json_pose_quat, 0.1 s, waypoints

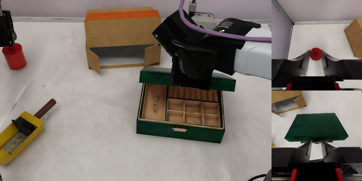R 256 -128 189, 72 -9 -68, -12 -99 1, 34. L 510 396 120, 92 -2 -40, -3 -100 0, 39. Camera -246 -5 699, 67 0 -74, 1 -100 1
{"right": {"position": [0.256, -0.128, 0.189], "rotation": [0.026, 0.916, -0.053, 0.397], "gripper": 0.034}, "left": {"position": [0.510, 0.396, 0.120], "rotation": [0.006, 0.836, -0.012, 0.549], "gripper": 0.039}}

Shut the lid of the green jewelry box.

{"right": {"position": [0.256, -0.122, 0.180], "rotation": [0.010, 0.896, -0.088, 0.434], "gripper": 0.000}, "left": {"position": [0.510, 0.396, 0.121], "rotation": [0.008, 0.838, -0.011, 0.546], "gripper": 0.040}}
